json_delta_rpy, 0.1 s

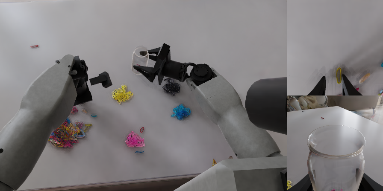R 599 77 57, 42 89 -18, 91 -42 0, 54. L 484 277 17, 1 0 -100, -96 -29 -1, 21. Camera 98 165 938, 39 -10 -92, -7 -99 7

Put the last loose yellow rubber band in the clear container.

{"right": {"grip": 0.55}, "left": {"position": {"x": -0.9, "y": -0.3, "z": -1.9}, "grip": 0.24}}
